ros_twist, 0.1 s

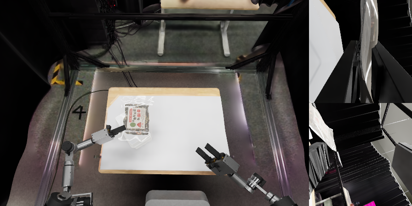R 335 -176 261, 58 75 31, -2 -37 93, 71. L 471 241 174, 40 -92 6, -17 -1 99, 10. Camera 56 42 1292, 46 2 -89, 1 -100 -2

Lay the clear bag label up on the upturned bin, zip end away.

right_twist: {linear: {x: 0.000, y: 0.000, z: 0.000}, angular: {x: 0.00, y: 0.00, z: 0.00}}
right_gripper: {position: 0.072}
left_twist: {linear: {x: 0.021, y: 0.111, z: -0.104}, angular: {x: -0.10, y: 0.78, z: 0.10}}
left_gripper: {position: 0.000}
